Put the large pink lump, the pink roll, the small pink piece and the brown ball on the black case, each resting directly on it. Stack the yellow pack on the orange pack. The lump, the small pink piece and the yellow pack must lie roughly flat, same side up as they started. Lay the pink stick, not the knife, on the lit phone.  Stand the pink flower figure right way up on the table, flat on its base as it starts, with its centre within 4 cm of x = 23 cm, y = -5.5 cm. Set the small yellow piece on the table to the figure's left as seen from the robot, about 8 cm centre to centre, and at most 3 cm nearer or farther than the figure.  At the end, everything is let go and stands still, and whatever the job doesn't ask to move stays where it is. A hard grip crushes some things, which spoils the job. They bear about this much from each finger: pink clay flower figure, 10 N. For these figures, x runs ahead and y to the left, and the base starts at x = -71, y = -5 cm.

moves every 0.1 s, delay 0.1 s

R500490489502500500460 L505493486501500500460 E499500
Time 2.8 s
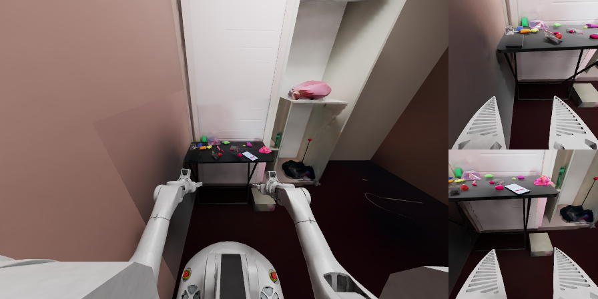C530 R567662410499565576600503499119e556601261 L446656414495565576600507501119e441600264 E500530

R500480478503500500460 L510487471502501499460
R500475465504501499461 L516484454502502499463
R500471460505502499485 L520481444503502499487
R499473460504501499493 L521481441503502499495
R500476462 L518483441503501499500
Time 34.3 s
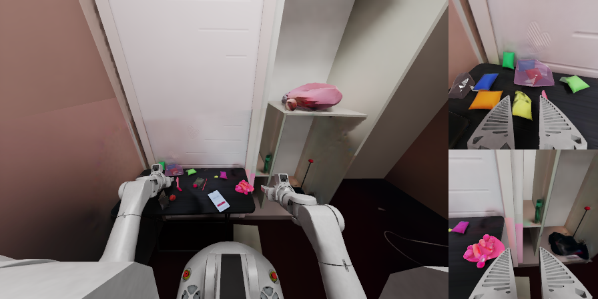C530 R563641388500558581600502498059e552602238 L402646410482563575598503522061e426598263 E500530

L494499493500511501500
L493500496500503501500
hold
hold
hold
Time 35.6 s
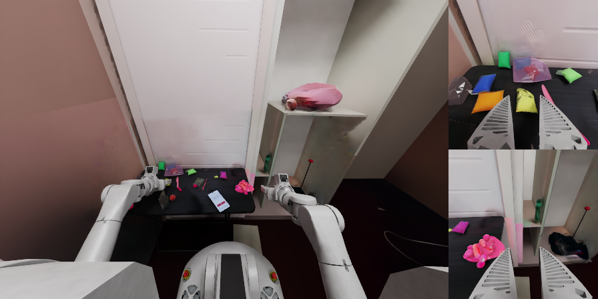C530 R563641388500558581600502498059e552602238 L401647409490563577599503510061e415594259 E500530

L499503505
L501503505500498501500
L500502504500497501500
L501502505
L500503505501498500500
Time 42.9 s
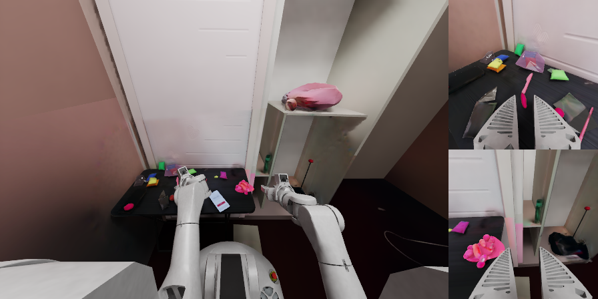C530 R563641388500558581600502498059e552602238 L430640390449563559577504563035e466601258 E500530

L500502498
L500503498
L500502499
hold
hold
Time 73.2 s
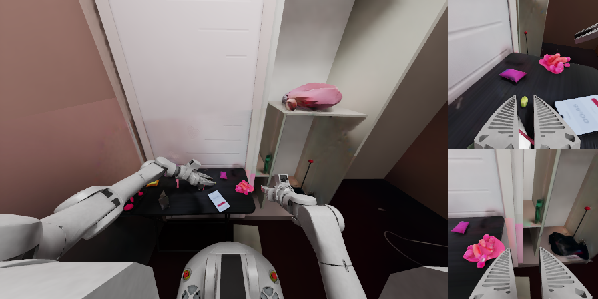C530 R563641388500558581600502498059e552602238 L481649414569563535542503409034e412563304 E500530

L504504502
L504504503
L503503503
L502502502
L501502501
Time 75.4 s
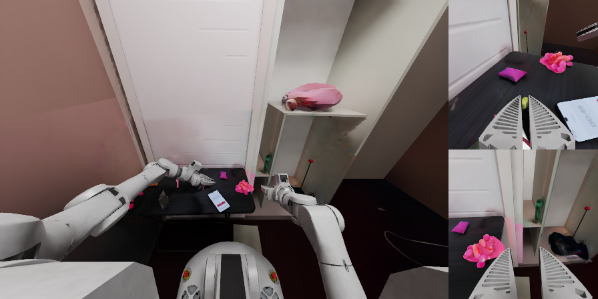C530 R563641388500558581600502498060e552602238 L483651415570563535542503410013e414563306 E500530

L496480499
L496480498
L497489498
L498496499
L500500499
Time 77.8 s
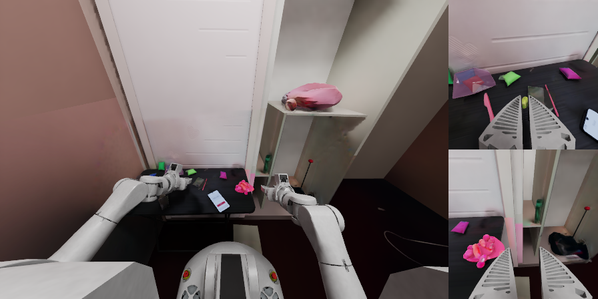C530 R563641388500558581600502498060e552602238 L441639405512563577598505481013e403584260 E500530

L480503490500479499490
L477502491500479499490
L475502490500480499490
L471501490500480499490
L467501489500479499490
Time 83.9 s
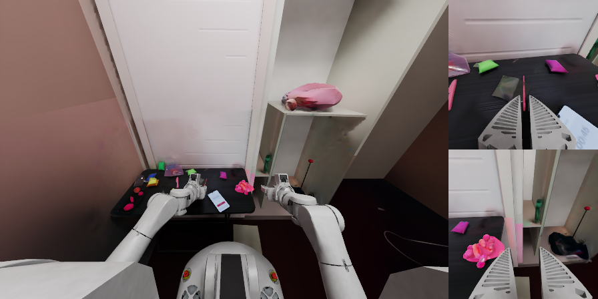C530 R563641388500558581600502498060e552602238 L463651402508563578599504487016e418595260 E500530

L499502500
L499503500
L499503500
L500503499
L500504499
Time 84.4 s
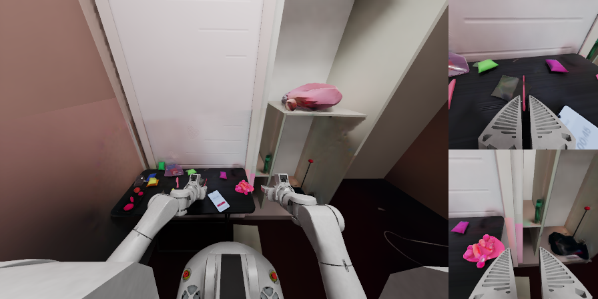C530 R563641388500558581600502498060e552602238 L464652402508562578599503487016e418595260 E500530

L500500500
hold
hold
hold
hold
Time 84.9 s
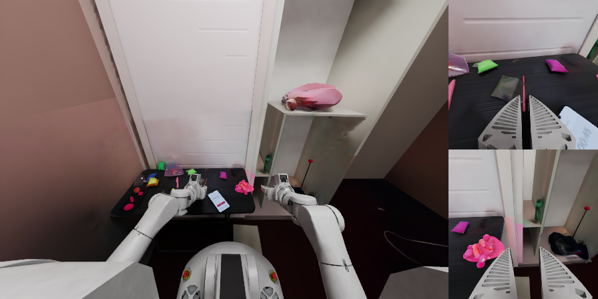C530 R563641388500558581600502498060e552602238 L464652402508562578599504486016e418595260 E500530

L500501500500500500484
L500501500500500500484
hold
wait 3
L498499486
L497499473
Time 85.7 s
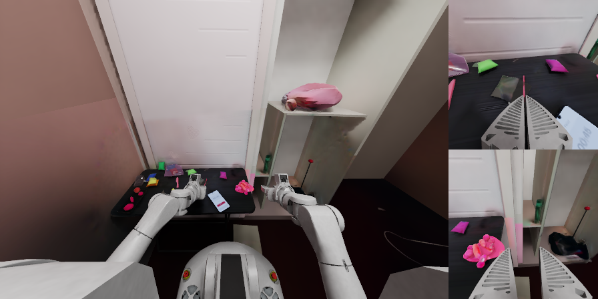C530 R563641388500558581600502498060e552602238 L464652402508562578599504486001e418595259 E500530

L496497465
L498494463
L501487469
L504482475
L502488487
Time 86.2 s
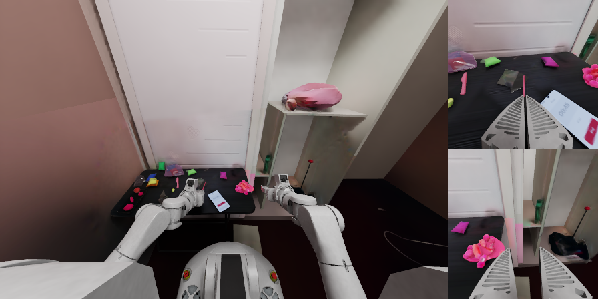C530 R563641388500558581600502498060e552602238 L463646388508562578599504487001e415595247 E500530

L501497494
L499501498
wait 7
L514499491499496500499
L528499483499492500500
L541498478500489499500
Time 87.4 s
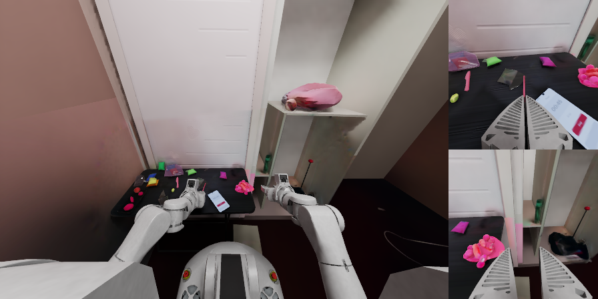C530 R563641388500558581600502498060e552602238 L466645383505563577599504490001e420597245 E500530

L542497477500487499500
L539498480500489498499
L533500483500490499499
L523506487500494500500e537503485
L517510491e526500484
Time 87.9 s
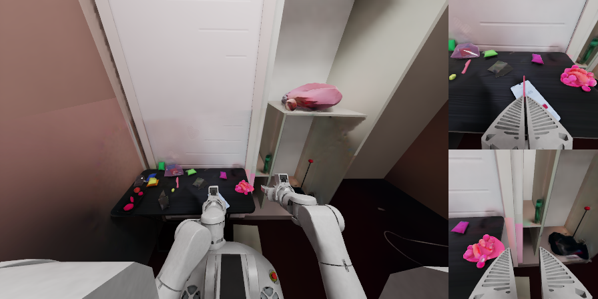C530 R563641388500558581600502498060e552602238 L484644372490563577600504509001e441603240 E500530

L511513493
L505512497
L501508500
L501504500e507499493
L501501500501500500517e508499494
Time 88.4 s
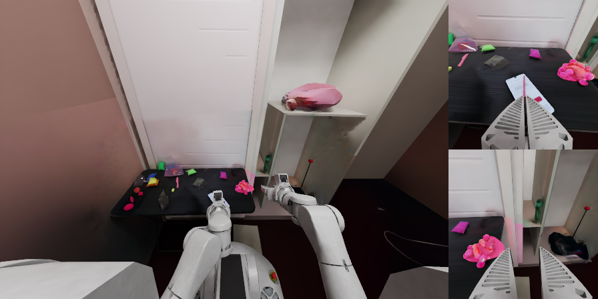C530 R563641388500558581600502498060e552602238 L487649370490563577599504510001e447603236 E500530

L501502499500499499517
L500501500500500500513
hold
hold
hold
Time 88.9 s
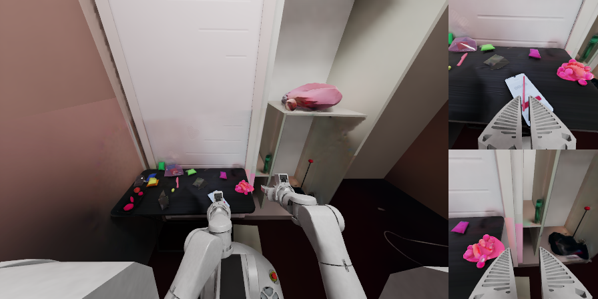C530 R563641388500558581600502498060e552602238 L488650370490563577599503510016e449603234 E500530

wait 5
R488500502500500500540 L499483496
R477501505500500500540 L499466491
R473500507500501500531 L479464492501497500500
R474499507499502500513 L459471494501495499500e503497483
R473499507499502500506 L443485497501493499500e497496482
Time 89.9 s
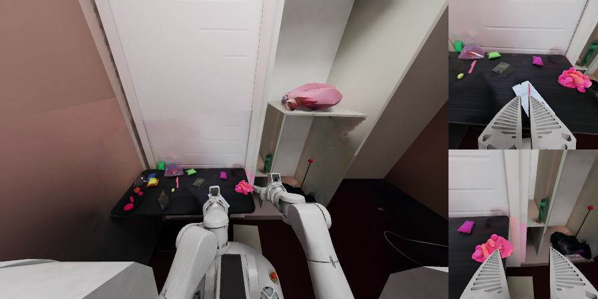C530 R554641389501559581600502498104e547601239 L481638368488562577599504512016e449602232 E500530

R473500507 L440496500500493499500
R473500507499501500500 L438501501500492500500
R473499507499502500500 L439500502501492500500
R472499507 L439500503501492499500
R472499507499501500500e489496511 L439499504502491499500
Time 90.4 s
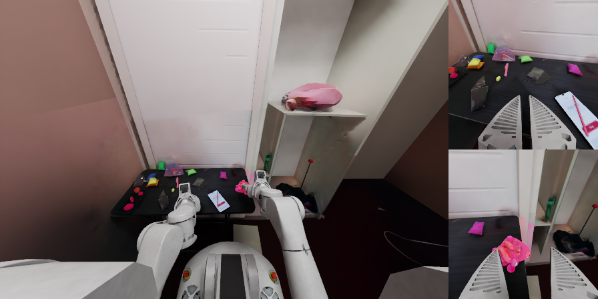C530 R540642392503560580600502495107e538599243 L447636369476561575596504527016e445601226 E500530

R475498507e493497511 L439499504502491500500
R475498507 L439499505502491500500
R484499504 L439499507501492499500
R493498502 L440498508501493499500
R499498501 L445498507502494500500
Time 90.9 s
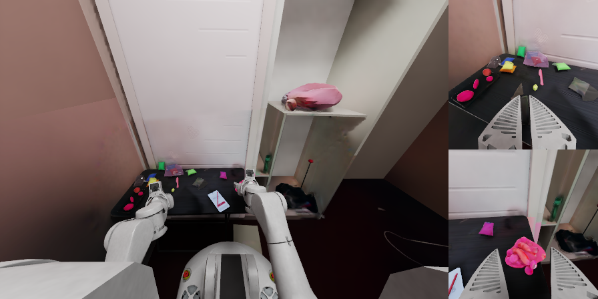C530 R531642395504561579600501494107e534597246 L412637370464560571590504542016e440601227 E500530

R499498501e509504505 L449499507502495500500
R499498501e511505506 L455498507501496499500
R500498502 L461497507501497499500
R498499501 L469498506
L474499505
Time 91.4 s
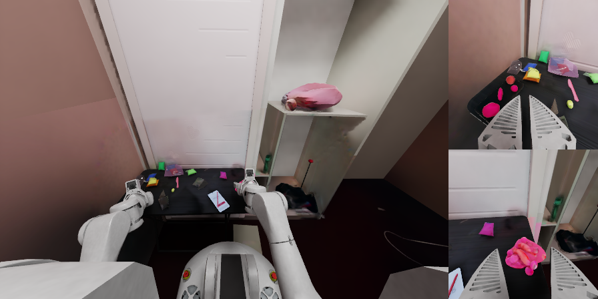C530 R530642395504561579600502494107e537598246 L387637371458559569587504550016e434601231 E500530

L487499504
Re507503504 L498499503
Re506502504 L503499502
L503499501
L502499501
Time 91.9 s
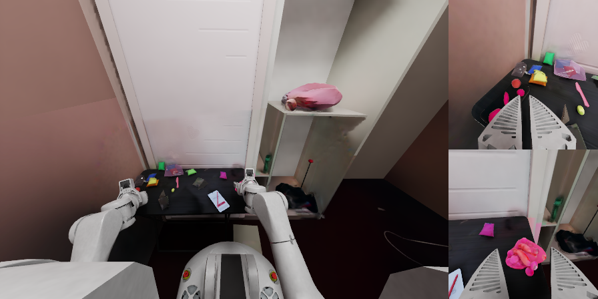C530 R530642395504561579600501494107e538599247 L382637372458559569587504550016e431600232 E500530

hold
hold
hold
hold
hold
hold
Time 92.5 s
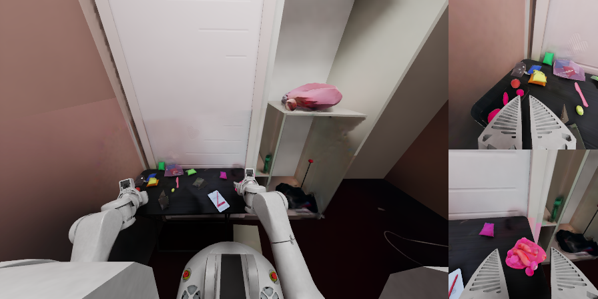C530 R530642395504561579600501494107e538599247 L382636373458559569587503550016e431600232 E500530

R501511508499501500500
R501523516
R503523518
R502520516
R503515510
R502510505e509503506
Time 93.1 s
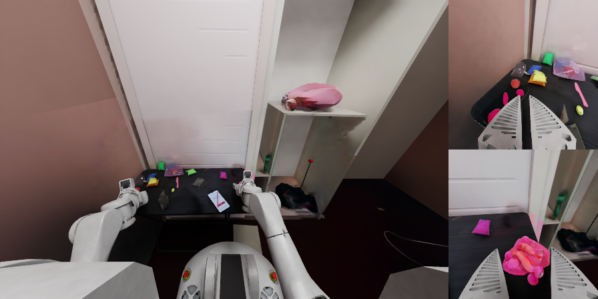C530 R530651401504562579600501493107e539599252 L382636373458559569587503550016e431600232 E500530

R502507503500501501494e510503504
R503505503500501500494
R502503501500500499490
R500502500500500500494
R500501500500500500490
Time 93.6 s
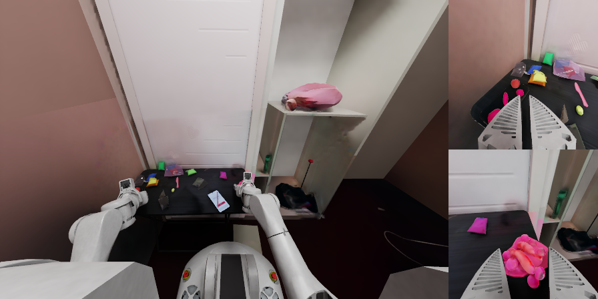C530 R531654403505562579600502493097e542600253 L382636373458559569587503550016e431600232 E500530

R501501500500500500493
R501501500500500500490e507502502
R500500500500500500493e508502502
R501500500
hold
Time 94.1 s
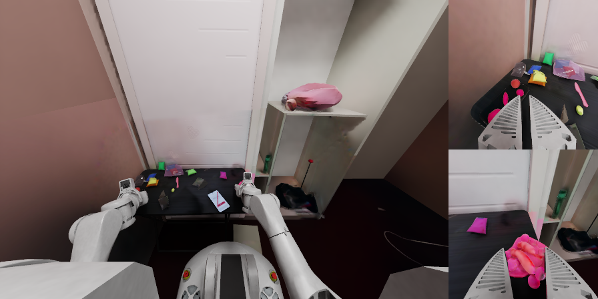C530 R531655403505562579600502493083e543600253 L382636373458559569587503550016e431600232 E500530

R498486500
R496472500
R495478501
R496492500
R498499499
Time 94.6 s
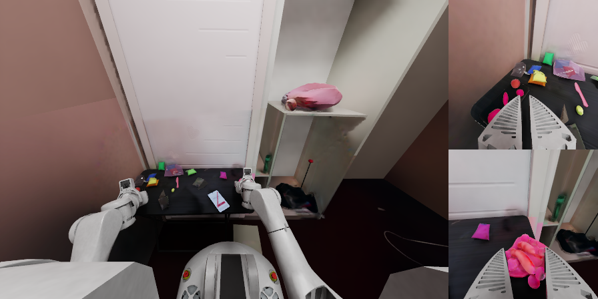C530 R530648403505562579600502492083e541599255 L382636373458559569587503550016e431600232 E500530

R498500499
R498500499
R498500499
hold
hold
hold
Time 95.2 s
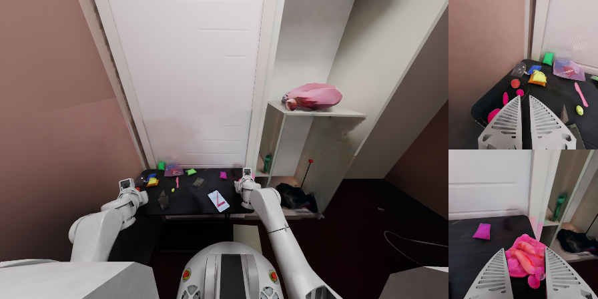C530 R530648403505562579600502493083e541599255 L382636373458559569587503550016e431600232 E500530

R481500498500498500500
R462500497500496500500
R450499496500494500500
R448498497500493500500
R445498497501491500500
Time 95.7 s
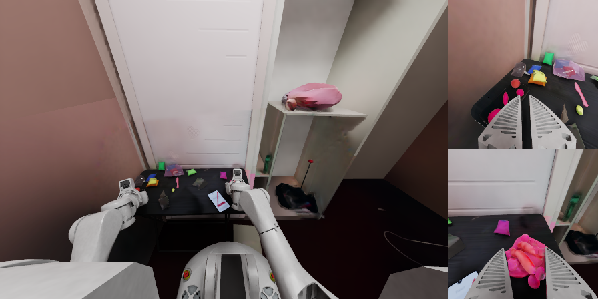C530 R513648401498562578600502500083e538598255 L382636373458559569587503550016e431600232 E500530

R445498497501490500500e499498509
R445499497501490500500e500498512
R446499498501490499500
R445498498500489500500
R442497497500489501500
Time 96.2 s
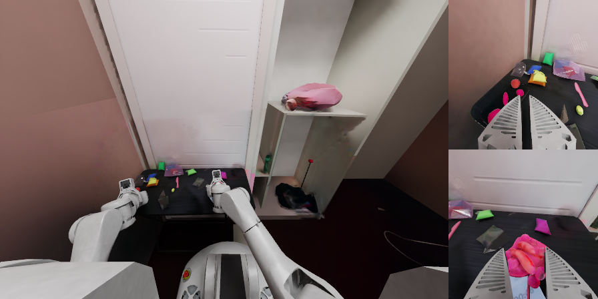C530 R483648398484562577598502519083e536596259 L382636373458559569587503550016e431600232 E500530

R442497497500490500500
R441497497501491500500
R442496498501492501500e488488520
R445497498501493500500e487486521
R455498501501497500500
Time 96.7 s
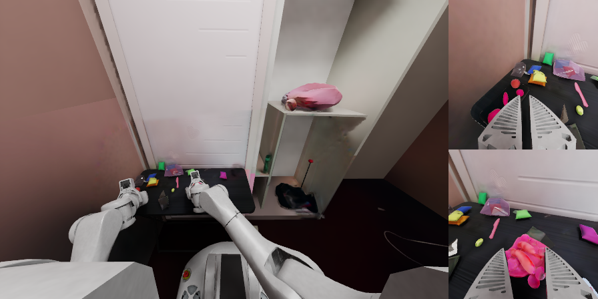C530 R452649395471562573593502536083e529591267 L382636373458559569587503550016e431600232 E500530

R458498500
R468504499
R478509501e493490512
R491511502e502497512
R502508506
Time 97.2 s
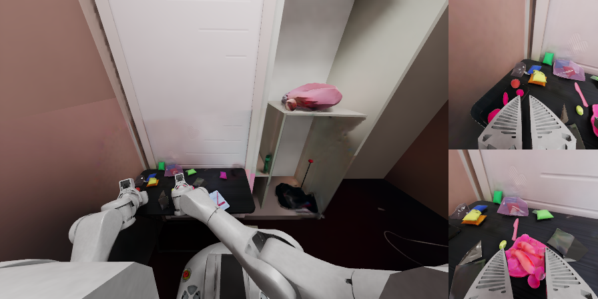C529 R435652394469562572593503538083e522584272 L382636373458559569587503550016e431600232 E500530

R503506504
R500504501
R499501500500500500513e505501506
R499500500500500500513e505501505
R503499505501500500508
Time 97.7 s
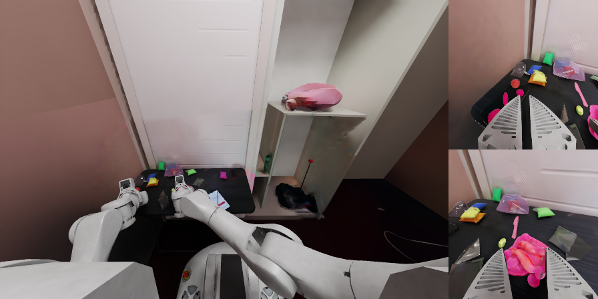C529 R435655394469562572593502538090e523584274 L382636373458559569587503550016e431600232 E500530

R502499503
R501499502
hold
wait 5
R503483494
R505466488502500500500
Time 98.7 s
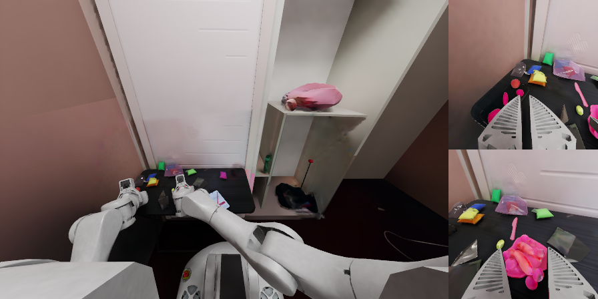C529 R436653395469561573593502538094e525585274 L382636373458559569587503550016e431600232 E500530

R509469474502500501500
R512479462502500502500
R512492460
R511499464500499501500e519517474
R506502478
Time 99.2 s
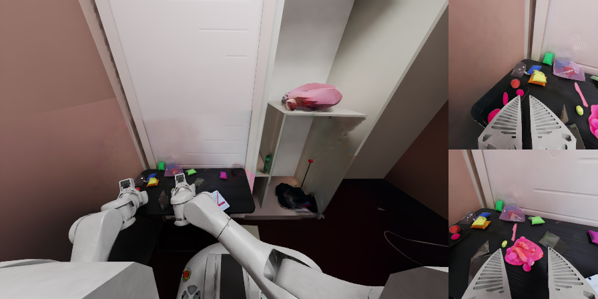C530 R442640383469557576593501537094e532593265 L382636373458559569587503550016e431600232 E500530

R501504489
R498503495
R497502496
R497502496
R498501497
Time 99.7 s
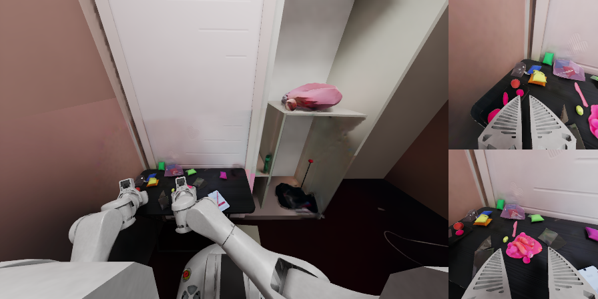C530 R443640380469557576593502537094e535596261 L382636373458559569587503550016e431600232 E500530

R499501498
hold
hold
hold
hold
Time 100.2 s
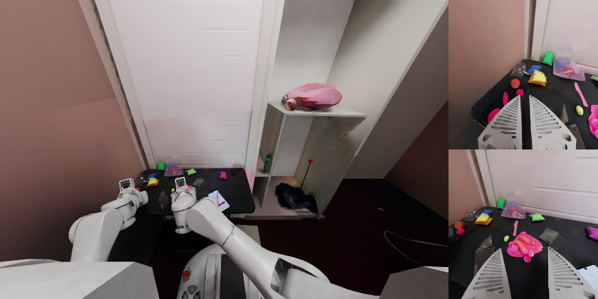C530 R443641379468557575593502537094e535596261 L382636373458559569587503550016e431600232 E500530

hold
hold
hold
hold
hold
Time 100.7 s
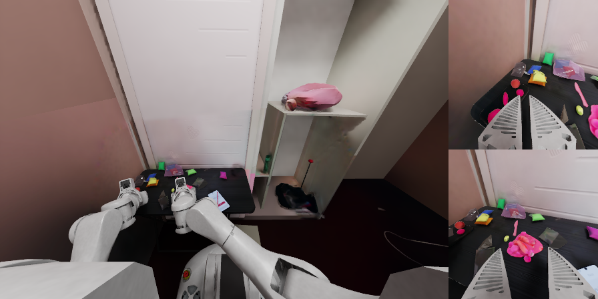C530 R443641379468557575593502537094e535596261 L382636373458559569587503550016e431600232 E500530

hold
hold
hold
hold
